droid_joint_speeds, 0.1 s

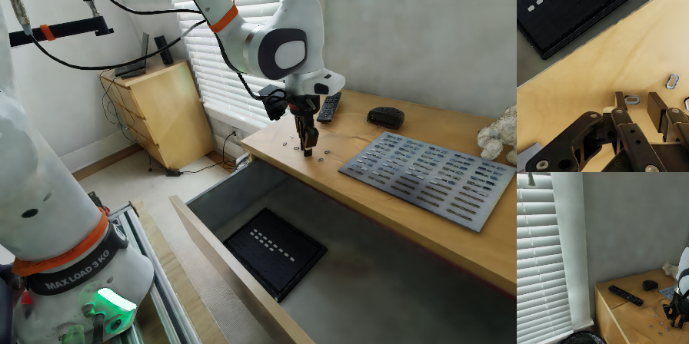R joints 9 21 -7 -131 5 151 27, 530 22 17, 0 0 -100, 49 87 0, 27. Camera 121 -403 407, 40 69 -60, 79 -60 -16

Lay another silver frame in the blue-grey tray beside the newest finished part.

[-0.02, 0.00, 0.02, 0.00, -0.02, 0.00, 0.01, 0.69]
